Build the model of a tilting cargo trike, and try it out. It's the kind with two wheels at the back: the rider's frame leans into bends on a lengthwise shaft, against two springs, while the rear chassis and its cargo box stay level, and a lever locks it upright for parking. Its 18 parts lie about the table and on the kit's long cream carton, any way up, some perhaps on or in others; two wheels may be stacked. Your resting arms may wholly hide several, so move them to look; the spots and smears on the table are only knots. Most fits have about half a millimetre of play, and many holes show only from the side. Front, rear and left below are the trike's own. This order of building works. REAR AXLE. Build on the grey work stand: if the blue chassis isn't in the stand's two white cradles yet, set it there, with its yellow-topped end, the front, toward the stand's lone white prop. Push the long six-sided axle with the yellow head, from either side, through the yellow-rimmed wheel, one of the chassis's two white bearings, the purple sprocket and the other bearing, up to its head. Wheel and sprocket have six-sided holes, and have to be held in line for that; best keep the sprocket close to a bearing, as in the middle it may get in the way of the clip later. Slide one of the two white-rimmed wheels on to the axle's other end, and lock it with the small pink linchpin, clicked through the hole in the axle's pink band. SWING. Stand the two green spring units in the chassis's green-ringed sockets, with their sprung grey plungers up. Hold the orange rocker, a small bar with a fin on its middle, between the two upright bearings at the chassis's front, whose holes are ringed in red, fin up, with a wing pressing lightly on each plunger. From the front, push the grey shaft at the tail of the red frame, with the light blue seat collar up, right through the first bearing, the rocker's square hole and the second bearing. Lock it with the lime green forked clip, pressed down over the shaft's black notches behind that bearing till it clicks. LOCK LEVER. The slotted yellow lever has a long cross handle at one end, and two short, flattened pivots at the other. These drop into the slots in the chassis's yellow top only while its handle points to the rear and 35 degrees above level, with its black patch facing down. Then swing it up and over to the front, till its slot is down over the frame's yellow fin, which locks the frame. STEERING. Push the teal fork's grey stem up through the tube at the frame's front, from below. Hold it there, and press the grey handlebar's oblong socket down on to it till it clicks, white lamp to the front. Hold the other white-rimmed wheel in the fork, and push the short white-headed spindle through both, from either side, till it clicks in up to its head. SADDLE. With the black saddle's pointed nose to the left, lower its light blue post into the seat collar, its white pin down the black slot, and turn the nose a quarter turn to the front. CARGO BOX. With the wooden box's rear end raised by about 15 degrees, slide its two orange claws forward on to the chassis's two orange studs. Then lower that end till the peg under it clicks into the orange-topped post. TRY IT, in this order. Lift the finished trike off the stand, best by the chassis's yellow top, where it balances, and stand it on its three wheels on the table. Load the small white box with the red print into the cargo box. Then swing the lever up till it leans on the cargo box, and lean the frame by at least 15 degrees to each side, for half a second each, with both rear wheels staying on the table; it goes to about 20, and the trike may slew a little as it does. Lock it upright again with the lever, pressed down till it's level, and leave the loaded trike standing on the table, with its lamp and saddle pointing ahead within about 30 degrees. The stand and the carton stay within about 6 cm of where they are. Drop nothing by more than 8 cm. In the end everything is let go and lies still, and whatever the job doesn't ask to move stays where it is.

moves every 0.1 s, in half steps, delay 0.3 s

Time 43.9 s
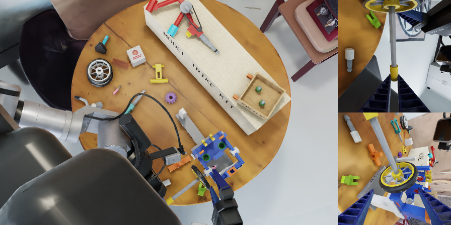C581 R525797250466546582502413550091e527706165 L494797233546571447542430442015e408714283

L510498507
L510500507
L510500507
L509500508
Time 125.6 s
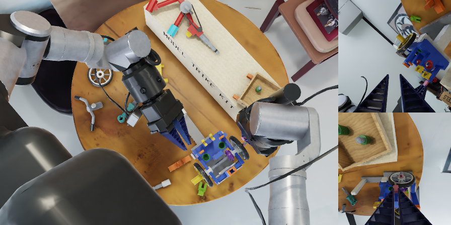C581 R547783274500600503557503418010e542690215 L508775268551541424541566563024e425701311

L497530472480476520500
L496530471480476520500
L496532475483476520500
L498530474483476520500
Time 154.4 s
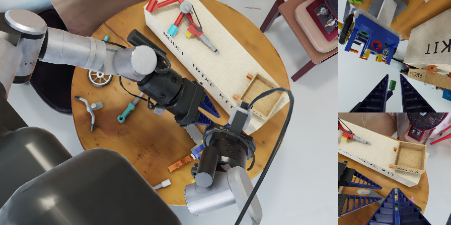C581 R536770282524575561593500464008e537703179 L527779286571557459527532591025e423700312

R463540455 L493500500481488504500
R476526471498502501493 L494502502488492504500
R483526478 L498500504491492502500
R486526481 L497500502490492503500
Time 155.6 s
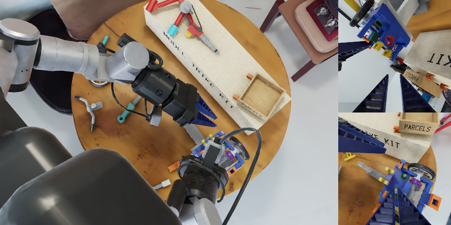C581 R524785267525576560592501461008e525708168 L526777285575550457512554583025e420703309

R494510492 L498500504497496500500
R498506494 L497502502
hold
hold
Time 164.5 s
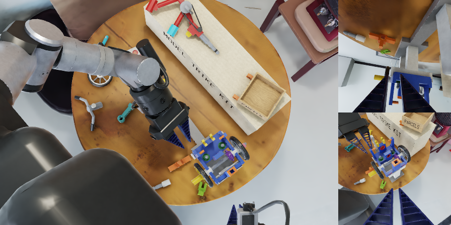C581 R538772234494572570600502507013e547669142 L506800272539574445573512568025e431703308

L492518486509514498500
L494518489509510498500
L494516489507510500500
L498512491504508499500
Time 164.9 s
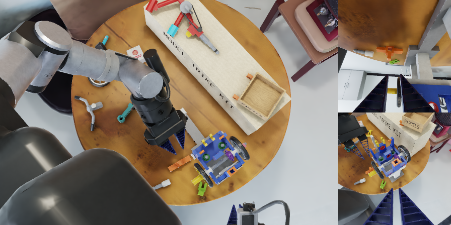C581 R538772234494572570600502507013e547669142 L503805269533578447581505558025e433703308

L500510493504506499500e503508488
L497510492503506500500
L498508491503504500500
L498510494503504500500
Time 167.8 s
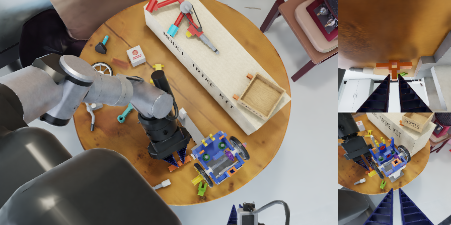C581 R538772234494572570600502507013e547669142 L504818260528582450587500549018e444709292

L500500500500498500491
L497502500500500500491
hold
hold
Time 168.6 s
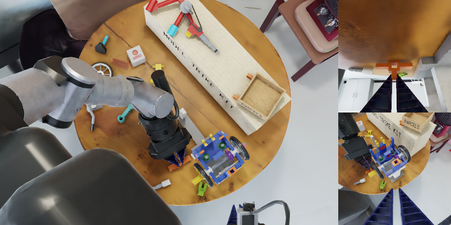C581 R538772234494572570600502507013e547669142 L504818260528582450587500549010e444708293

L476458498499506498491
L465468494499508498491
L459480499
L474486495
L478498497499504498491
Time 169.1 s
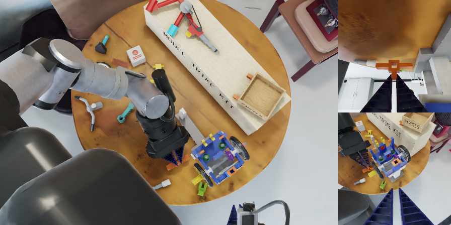C581 R538772234494572570600502507013e547669142 L500812261527582450587501549010e437706301

L479504498
L480506503
L484506505
L488504501502500499491
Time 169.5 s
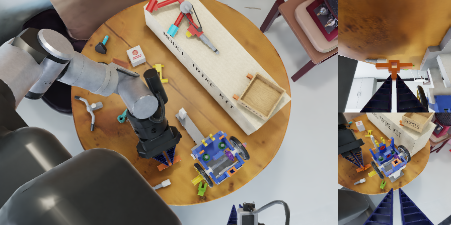C581 R538772234494572570600502507013e547669142 L496810260527581449589500546010e433705305

L490504503
L488502501500502500491
L487504502
L490504503
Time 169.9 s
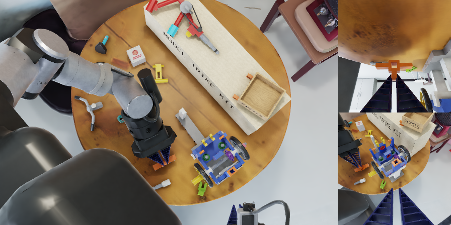C581 R538772234494572570600502507013e547669142 L492812261527582449589499547010e430705305

L492502503
L498500504
hold
hold
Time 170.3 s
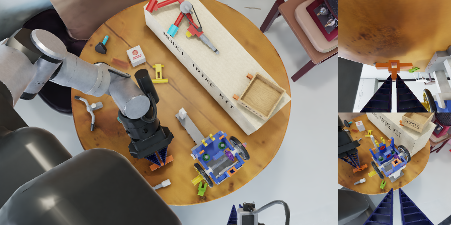C581 R538772234494572570600502507013e547669142 L490812260527582449589500546010e429705305

hold
L500510500
L500516500501502502491
L499518498
L501510502
L501508502
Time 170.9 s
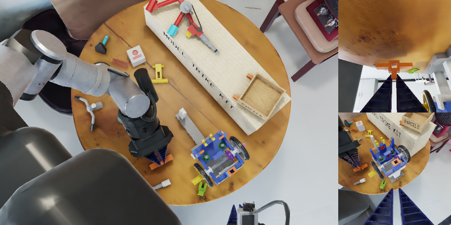C581 R538772234494572570600502507013e547669142 L490813261526582449589500546010e429706304

L500510497
L500508497
L499510498
L499510498
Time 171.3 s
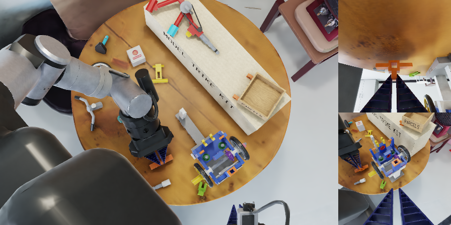C581 R538772234494572570600502507013e547669142 L491816261526582449589500545010e431707302

L500510497
L502504499
hold
hold
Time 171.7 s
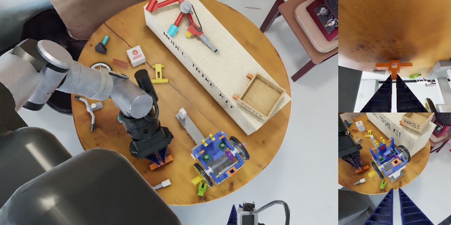C581 R538772234494572570600502507013e547669142 L490818261526582449589500545010e432708300

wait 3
L499500498500500500514
L499500498500500500510
L498502501500500500507
hold
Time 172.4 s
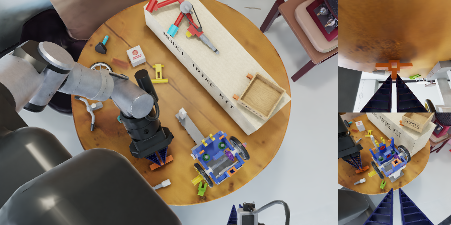C581 R538772234494572570600502507013e547669142 L491818261526582449589500545011e432708299

hold
hold
L498490504
L496482511
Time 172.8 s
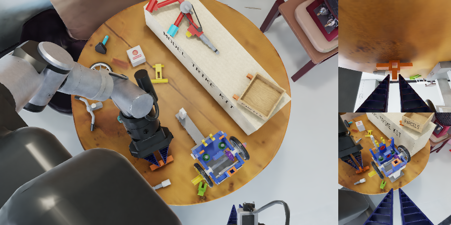C581 R538772234494572570600502507013e547669142 L490818261526582449589500545020e432708300

L488470524
L487458530
L492472519
L500490503
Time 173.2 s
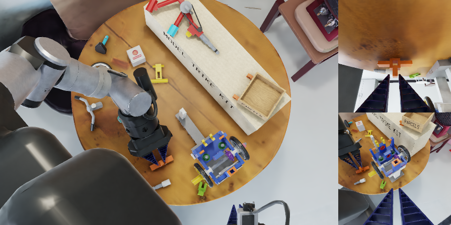C581 R538772234494572570600502507013e547669142 L489815263526582449589501546020e430706303

hold
hold
hold
L505490524508508501500
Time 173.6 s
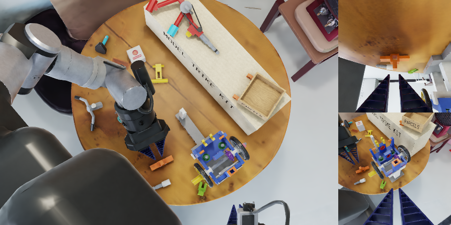C581 R538772234494572570600502507013e547669142 L488811265526582449589500545020e427703308

L507480545514514502500
L513472563517518500507
L508472564518520501507
L509474558518520501500
L511474557518520501500
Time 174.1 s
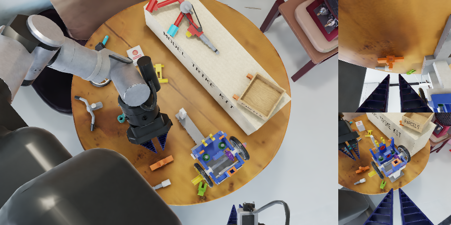C581 R538772234494572570600502507013e547669142 L489809271522585453592498540021e429700311

L509474561518520501500
L510474560517518500500
L509474558518518501500
L508472564520520503500
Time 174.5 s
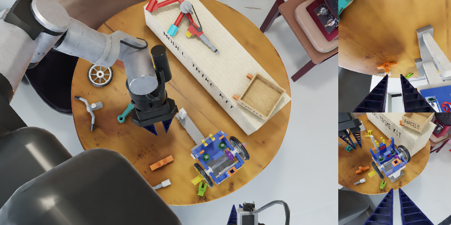C581 R538772234494572570600502507013e547669142 L491803284515591462597495525026e433693318

L509474558518518501500
L509474558518518501500e506480511
L509472561518520501500e507482510
L515472559517516500500
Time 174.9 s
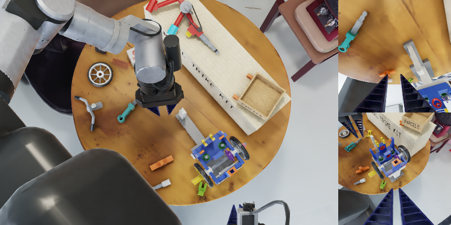C581 R538772234494572570600502507013e547669142 L493797298510596475599493510026e437686322

L510474560518518501500
L508472564518520501500
L510474560517518502500
L507474560518518501500
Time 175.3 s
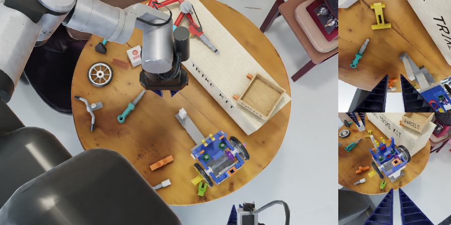C581 R538772234494572570600502507013e547669142 L494792310506599487600494495026e439682324

L509472566520520500500
L507474560517518502500
L509474558517516502500
L509474566521518502500
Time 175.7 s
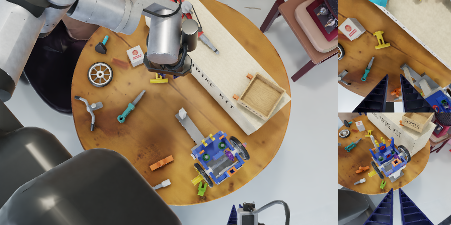C581 R538772234494572570600502507013e547669142 L496787323504600500598496480026e442677326

L509474561518518501500
L507474560518518501500
L507474562518516501500
L505478554516516501500e497496502
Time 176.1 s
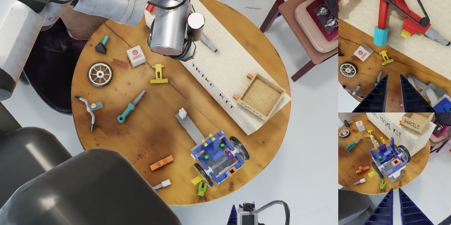C581 R538772234494572570600502507013e547669142 L499781335504599512594500466026e444673327

L503486538511510502500e496502501
L502494529507506502500
L503496528508506501500
L505496526507506500500
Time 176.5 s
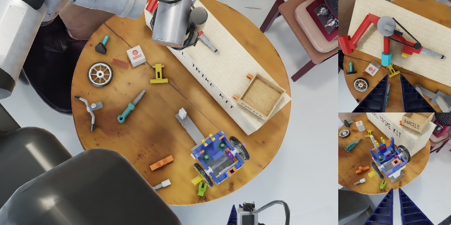C581 R538772234494572570600502507013e547669142 L500777345505597522590505457026e444671328

L503498520506506501500
L502498519506504501500
L504500515
L502500513503504500500
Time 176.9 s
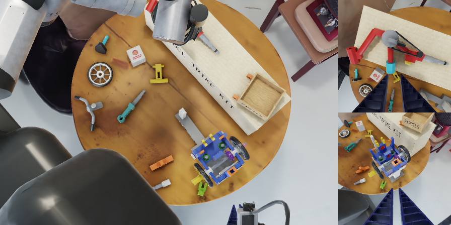C581 R538772234494572570600502507013e547669142 L500776351506596527588508453026e444671328

L503498510
L503498510503504500500
L502500513
L500500507
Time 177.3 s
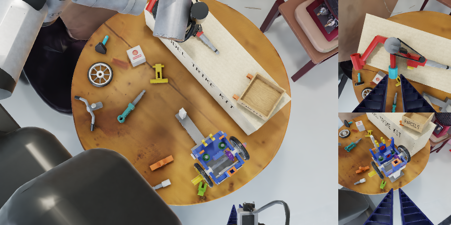C581 R538772234494572570600502507013e547669142 L501776353506596529587509451026e445671328

hold
hold
hold
L501516504502500499495
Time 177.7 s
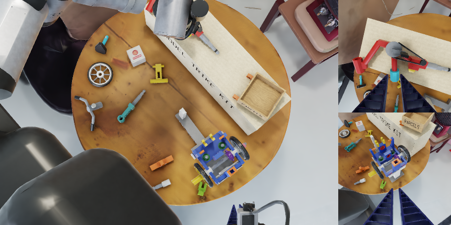C581 R538772234494572570600502507013e547669142 L501776355507595530586510450026e445671327

L502530509502500499494
L498536507
L499528508
L498522507
L496514505
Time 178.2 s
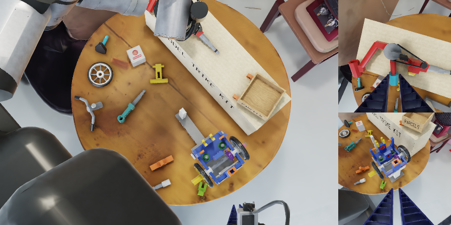C581 R538772234494572570600502507013e547669142 L502780356507595530586509449021e446673326

L497512502
L500512503
L498514501
L500514503
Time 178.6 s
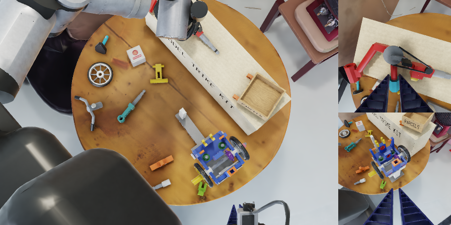C581 R538772234494572570600502507013e547669142 L502783357507595531586510450021e448676324

L498510501
L498506501
L498508501
L500506500500500500480
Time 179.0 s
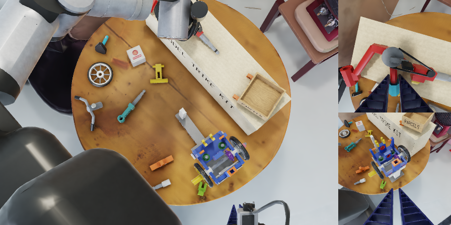C581 R538772234494572570600502507013e547669142 L502786357507595531586510450021e449677323

L499504498500500500480
L500502500500500500488
L500500500500500500488
L499500498500500500488
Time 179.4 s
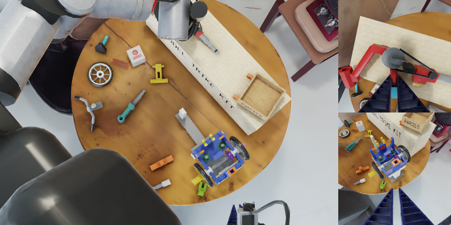C581 R538772234494572570600502507013e547669142 L502786358507595531586510450013e449678323

hold
hold
hold
hold
R494500505498506507500 L497478492496500501490
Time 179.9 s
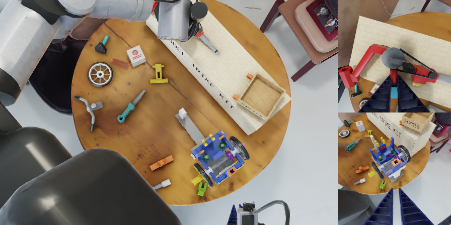C581 R538772234494572570600502507013e548669143 L502786357507595531586510450013e448677323

R487498510498512514500 L498454484494498499490
R482496516498514517500 L504460459488496497490
R479498516498516517500 L505482431480498497490
R479496518499514518500 L499492423478496497490
R486498511500508513500 L498494454486496498490
R488498511500508510500 L498498454486496498490
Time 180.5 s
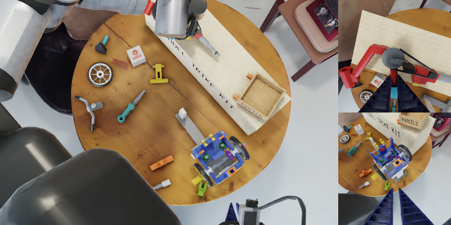C581 R535772236494573568599513496013e548669144 L501780349507597522587505451013e445673327

R482500513496514515500 L499498436480494497490
R480498517498516517500 L496500425476494498490
R485496514500510510500 L499500456486498498490
R486498511498510511518 L499500456486496498490e484514499
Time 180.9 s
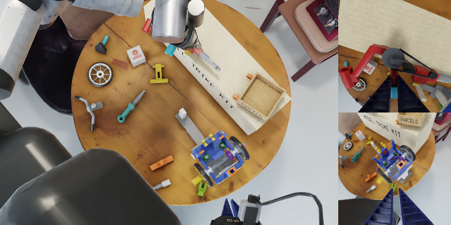C581 R532772238492573568597523487013e549671145 L500780337508599510589498454013e442673328

R482498513498514517518 L497498437480494497490e482516499
R480496517499514518510 L497500422478494497490
R488498511500508510500 L498500454486496498490
R488498511498510511500 L499500453486496498490
